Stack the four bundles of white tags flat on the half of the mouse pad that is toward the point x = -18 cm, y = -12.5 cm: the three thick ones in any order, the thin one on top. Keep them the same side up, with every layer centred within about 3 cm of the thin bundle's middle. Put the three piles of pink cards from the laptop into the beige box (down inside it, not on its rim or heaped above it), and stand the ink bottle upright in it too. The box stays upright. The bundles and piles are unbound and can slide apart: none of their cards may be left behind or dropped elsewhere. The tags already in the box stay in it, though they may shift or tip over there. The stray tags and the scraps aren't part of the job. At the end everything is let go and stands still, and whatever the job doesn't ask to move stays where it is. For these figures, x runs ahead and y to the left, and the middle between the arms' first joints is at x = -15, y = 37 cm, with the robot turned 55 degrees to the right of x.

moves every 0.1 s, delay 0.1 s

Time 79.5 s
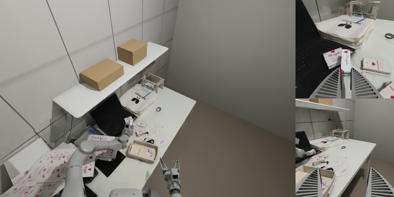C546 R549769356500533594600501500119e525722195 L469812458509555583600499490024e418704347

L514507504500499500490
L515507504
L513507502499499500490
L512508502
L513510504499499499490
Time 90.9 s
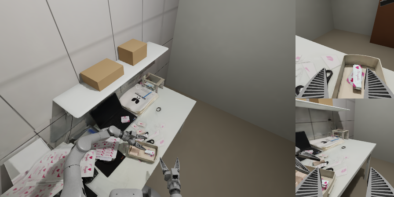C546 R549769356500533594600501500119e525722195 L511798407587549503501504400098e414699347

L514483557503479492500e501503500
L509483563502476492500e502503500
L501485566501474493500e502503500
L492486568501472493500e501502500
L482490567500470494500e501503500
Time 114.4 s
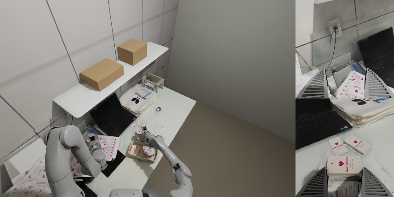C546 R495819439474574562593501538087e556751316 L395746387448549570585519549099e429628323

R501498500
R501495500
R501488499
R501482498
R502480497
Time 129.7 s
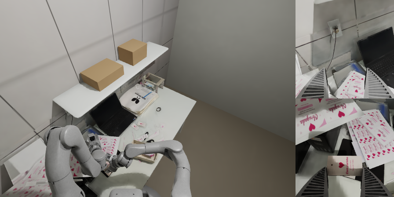C546 R434794350456588518539500592086e549721341 L395746387448549570585519549099e429628323

hold
hold
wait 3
R500511500500505500490
R500521500500510500490
R499530496499514500490e496509496
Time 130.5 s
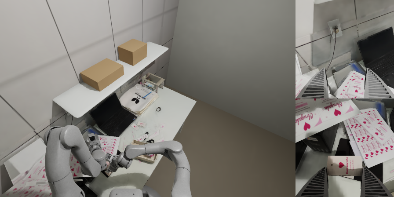C546 R435801350459588523548499588086e548723340 L395746387448549570585519549099e429628323

R498534496499516500490e494503499
R496528501500512501490
R496526502500508501490
R498525500500504500490e496501500
R498520499e496492504
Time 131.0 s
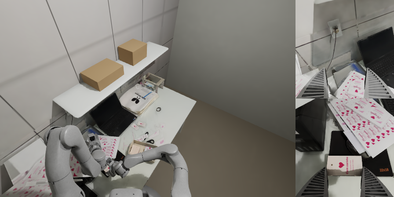C546 R435815349464589528561500579086e547726339 L395746387448549570585519549099e429628323

R496508504
R496504504
R497502502e498492504
R498501500e499492504
R497497503501500501526
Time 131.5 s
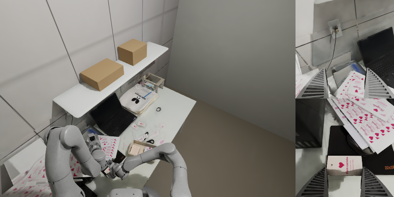C546 R435818350463589529561500579086e546724340 L395746387448549570585519549099e429628323

R498499500500500501526
R499499499500500501520
hold
hold
hold
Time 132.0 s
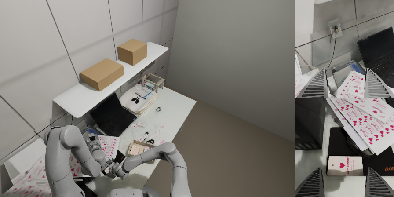C546 R434818350463588529562500579110e546723340 L395746387448549570585519549099e429628323

hold
R501492499
R503484497
R507474496500500500507e503471512
R511469494500500499507e505462515
R505477501
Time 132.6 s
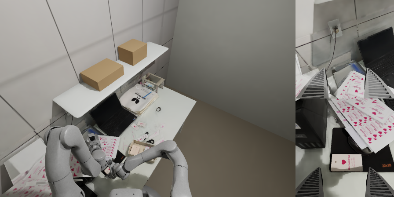C546 R437810346463589528561501579116e547718342 L395746387448549570585519549099e429628323

R501491504
R501498502
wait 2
R499499507501502501500e501501500
R494498526502506503500e501505498
R489498553504512506500e501510496
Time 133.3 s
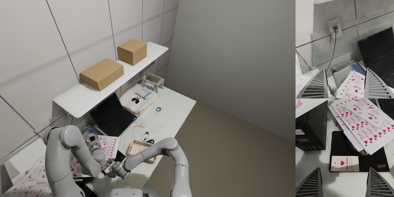C546 R436807351463587531564500577116e548715344 L395746387448549570585519549099e429628323

R489498577506518508500e501516494
R497499595507522509500e500520492
R510501608508525509500e501522491
R529504616509527508500e501524489
R548506616510528507500e502525487
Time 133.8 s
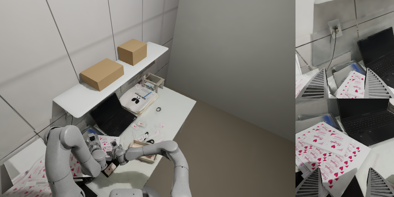C546 R438805402467575558588503547116e548723340 L395746387448549570585519549099e429628323

R567510609511528505500e502525486
R580513597511526503500e502524486
R587514582510524501500e502522486
R588514564508521499500e501519487
R579514546507517498500e501516489
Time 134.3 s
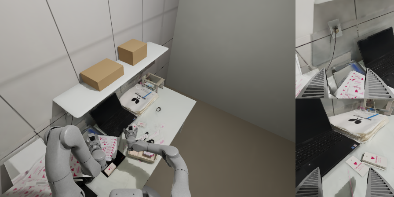C546 R477808450495560580600502505116e548733334 L395746387448549570585519549099e429628323

R563512530505513498500e501512491
R539507516503507499500e501508494
R515504506e501504497
R504503501
hold
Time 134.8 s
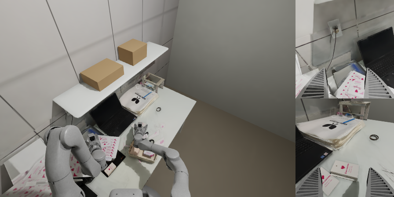C546 R495811458506556583600500493116e548737332 L395746387448549570585519549099e429628323

hold
hold
R500510508
R501518516
R501522517
R499523516
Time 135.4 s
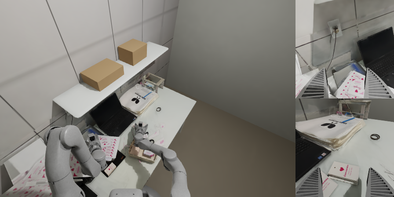C546 R496817464506555583600501493116e542738331 L395746387448549570585519549099e429628323

R498520510
R497515503
R498510500
R498506499
R498504498499500500486
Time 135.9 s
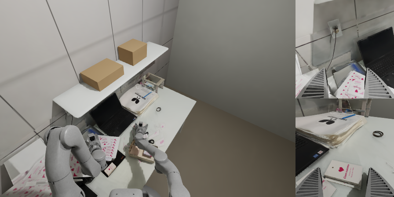C546 R496823467506555583600500493116e530740328 L395746387448549570585519549099e429628323

R498503498499500500486
R499502499500500500460
R499502499500500500467
R499502499500500500482
R499502498499500500483
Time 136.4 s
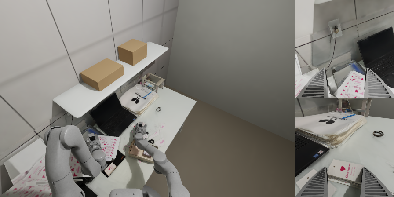C546 R496823467506555583600500492086e529740328 L395746387448549570585519549099e429628323

R499503498499500500483
R499500498
R500498498
R500491497
R501484497
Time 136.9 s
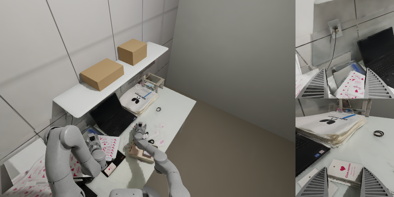C546 R495821466506556583600500493086e533740329 L395746387448549570585519549099e429628323

R502479498
R502478499
R502486500
R502494501
R502499501
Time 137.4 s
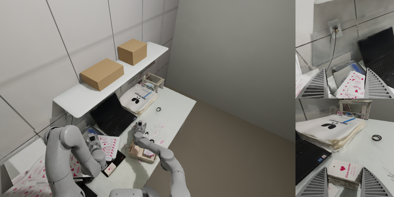C546 R495815465506556583600500493086e540738332 L395746387448549570585519549099e429628323

hold
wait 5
R500501501
R501503502
R499508504
R500513506
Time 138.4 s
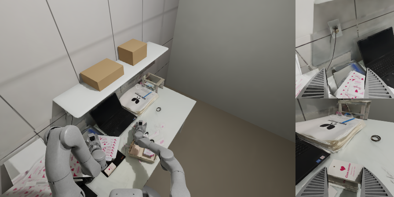C546 R496816467506555583600500492086e537738331 L395746387448549570585519549099e429628323

R500516505
R499515503
R498511501
R497509499
R498509498
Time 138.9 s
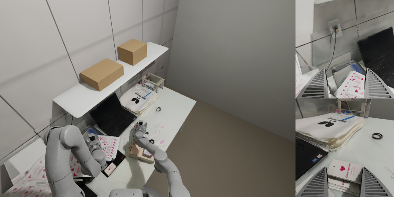C546 R497820469507556583600500492086e529739329 L395746387448549570585519549099e429628323

R498507498500499500519
R498504498500499500519
R499501499500500499515
hold
R498501499
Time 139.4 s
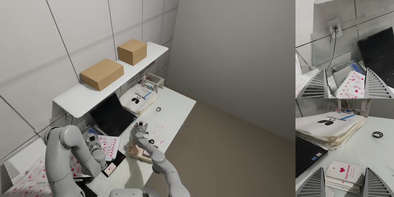C546 R497822469507556583600500492103e526739328 L395746387448549570585519549099e429628323

R498502499
R499502499e504501500
R499502497e509502501
R499494501
R501502497
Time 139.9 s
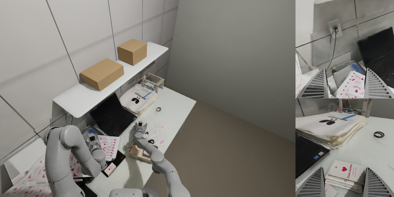C546 R495822468506556583600500493103e526739328 L395746387448549570585519549099e429628323

R501505496
R501504496
R501504496
R502504498
R502504499
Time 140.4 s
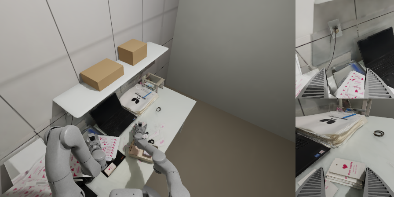C546 R496823467507556583600500492103e528740328 L395746387448549570585519549099e429628323

R500503499
R499502498
R500502499
R502502499
hold
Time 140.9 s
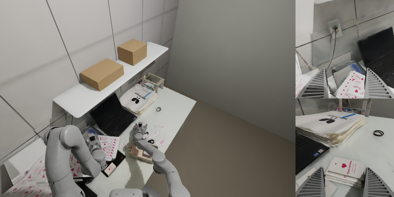C546 R496824467507556583600499492103e528740328 L395746387448549570585519549099e429628323

hold
hold
hold
hold
R500499501500500500465
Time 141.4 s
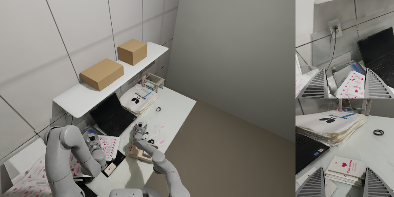C546 R495824466506556583600500492096e528740328 L395746387448549570585519549099e429628323

R501500501500500500465
R501500500500500500480
R498500499500499500480
R500500500500500500480
R501498501
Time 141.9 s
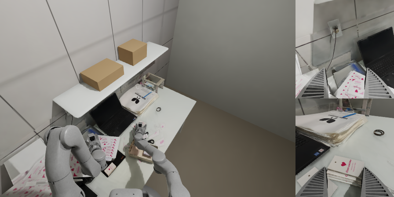C546 R496824467507556583600500492089e530740328 L395746387448549570585519549099e429628323

R499496500
R499489498
R501483497
R502479498
R502478499
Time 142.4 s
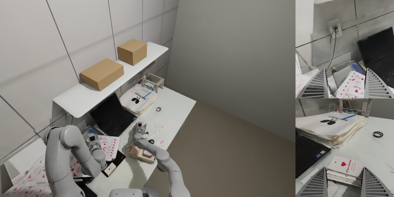C546 R495818465506556582600499493089e536738331 L395746387448549570585519549099e429628323

R502485500
R502493501
R501498501
hold
hold
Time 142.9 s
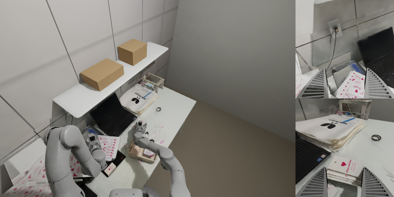C546 R495815465506556583600500492089e542736333 L395746387448549570585519549099e429628323

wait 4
R495497490500496500490
R489494480500493500490
R489492474501491500490
R488490472501491500490
R490491474500492500490
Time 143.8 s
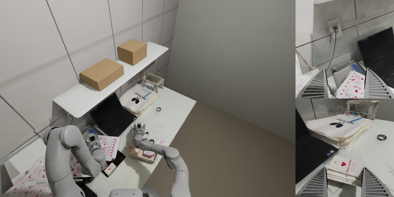C546 R489812454496556583600500504089e553734333 L395746387448549570585519549099e429628323

R488489474501491500490
R487489472501490499490
R486490470500490500490
R486491470500489500490
R486492469501489499490
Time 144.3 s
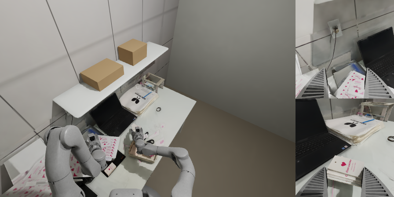C546 R481807440482556581598501521089e566730331 L395746387448549570585519549099e429628323

R485492469501489499490
R484493469500488500490
R484494469500487500490
R486495471501488500490
R485496470500487500490
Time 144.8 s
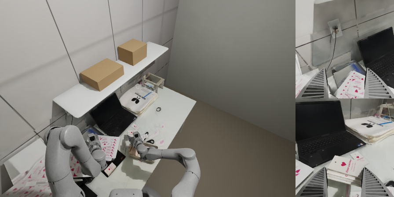C546 R472804424466556576591501541089e576725329 L395746387448549570585519549099e429628323

R484497468500486499490e516487497
R488496474501488499490
R487496475501487500490
R485498471500485500490
R490500477500489500490
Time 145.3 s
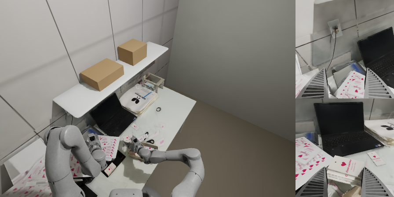C546 R464803408448556565578501562089e582721327 L395746387448549570585519549099e429628323

R489500477501489500490
R485502470500487500490
R487502473500488499490
R487501473500489499490
R485502469500489500490
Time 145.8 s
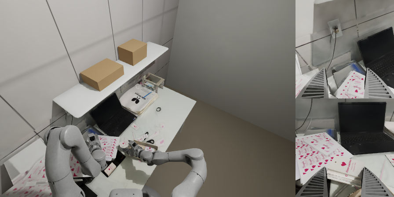C546 R457803396437556553565500576089e585719326 L395746387448549570585519549099e429628323

R485503470500490500490
R485504469500491500490
R484504467500490500490
R486505470500492500490
R486505471500493500490
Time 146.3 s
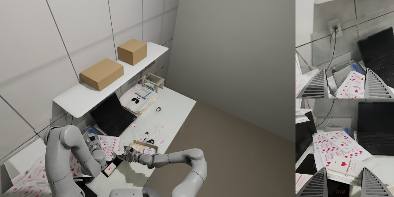C546 R450804381429556543552500585089e585718326 L395746387448549570585519549099e429628323

R484506467500493500490
R488506474500495500490
R488506474500496499490
R486507469500495499490
R483508464499494500490
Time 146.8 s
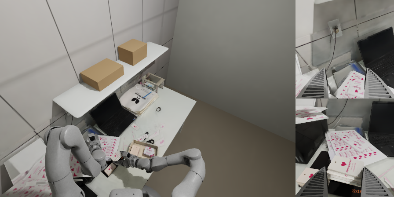C546 R443806369426556537545500589089e583720327 L395746387448549570585519549099e429628323

R483508465499494500490
R483508464500494500490
R484508464500494500490
R487510469500495500490
R489512476500496500490
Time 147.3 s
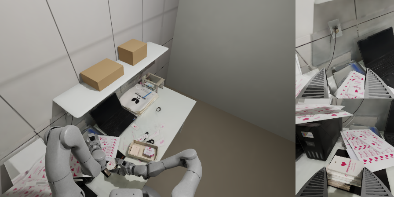C546 R435809354423555530537500593089e579724328 L395746387448549570585519549099e429628323

R494513485
R498512493
R500507497
R499503497
R499502497500500500526
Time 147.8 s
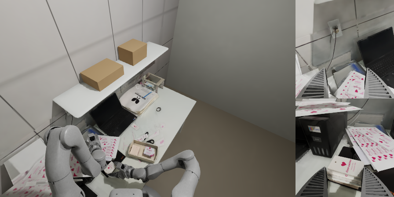C546 R434812351422556529535500594089e577727327 L395746387448549570585519549099e429628323

R499502497500500500526
R500501497500499500520
R500501498
hold
hold
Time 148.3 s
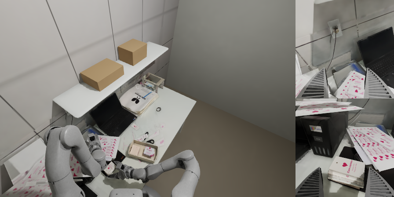C546 R434813350422556529535500594113e578726327 L395746387448549570585519549099e429628323

hold
R502492499
R504484498
R509476498500500500465
R514472497500501499465
R510482500500501499483
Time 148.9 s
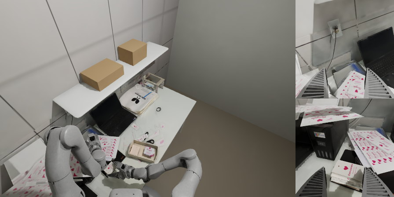C546 R436804348422555529534500594073e580723328 L395746387448549570585519549099e429628323

R505494501
R503501500
R501502499
hold
hold
hold
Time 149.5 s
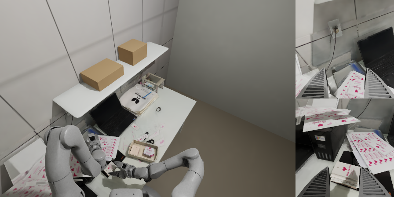C546 R437802348422556529535500594076e582720327 L395746387448549570585519549099e429628323

hold
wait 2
R499499504e499501500
R496499517503500500500e497503501
R493500536506500499500e492507502
R490501553508500498500e488511503
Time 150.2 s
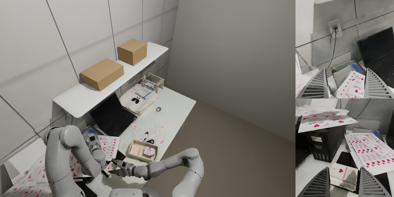C546 R436801356422555531535496594076e580722328 L395746387448549570585519549099e429628323

R492501568509502497500e485514503
R497500580509504497500e483516502
R504499591508506496500e481517502
R515499598506509495500e479518501
R529501599502512495500e479518500
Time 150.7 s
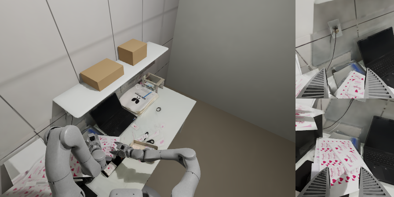C546 R435797401429553546542479588076e572728330 L395746387448549570585519549099e429628323

R543507594498514495500e480517499
R556513586495516496500e480517498
R565520572492517498500e482516497
R569528556489517499500e484514496
R569534540487516500500e485512496
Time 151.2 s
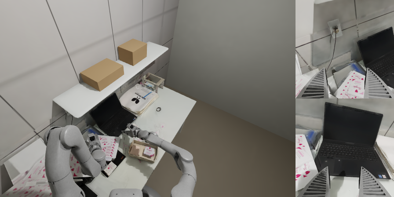C546 R464799444445560559564485575076e563735330 L395746387448549570585519549099e429628323

R563536524487514501500e487511496
R553535512488512501500e490509496
R539530503490509501500e492506497
R523519500494505501500e495504498
R510510499497502500500e498502499
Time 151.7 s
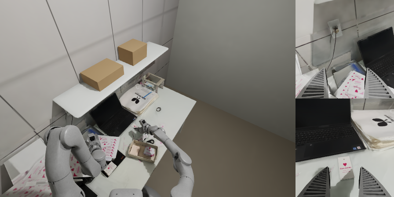C546 R487811452454569556578500563076e558738329 L395746387448549570585519549099e429628323

R503505499
R501502499
hold
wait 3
R496509507
R492515512
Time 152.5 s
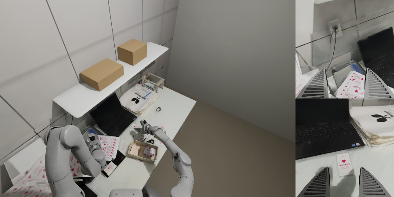C546 R487815453455570556578500562076e555739329 L395746387448549570585519549099e429628323

R489509510
R490505509
R491507509
R491507508
R492504506
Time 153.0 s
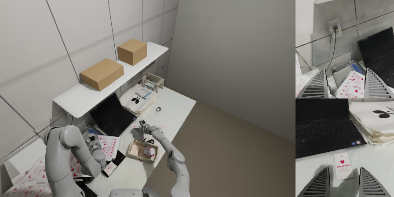C546 R484820456455570556578500562076e547738331 L395746387448549570585519549099e429628323

R494502505
R496502504
R497503503
R497503503
R497503503
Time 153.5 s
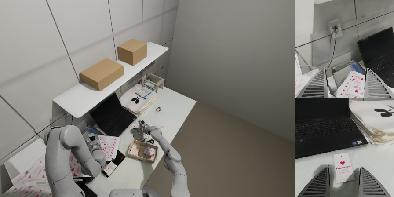C546 R483823457455570556578501562076e542737332 L395746387448549570585519549099e429628323

R497501503
R497500502501499500487
R498500501501499500487
R499500501501499500494
hold
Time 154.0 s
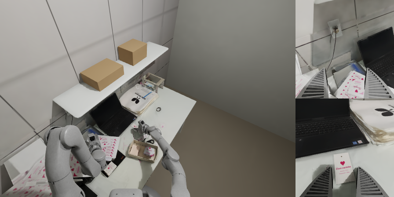C546 R482824458455569556578500563062e539737332 L395746387448549570585519549099e429628323

hold
R498499500
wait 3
R500500501
R500501501
hold
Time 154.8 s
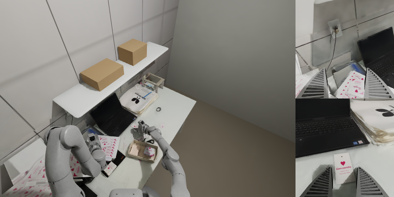C546 R482824458454569556577500563062e539737332 L395746387448549570585519549099e429628323

hold
R500501500
hold
hold
hold
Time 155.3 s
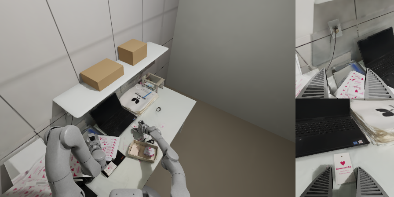C546 R482824458454569556577500563062e538737332 L395746387448549570585519549099e429628323

R500501500
R500502500
hold
hold
R500502500
R500500500
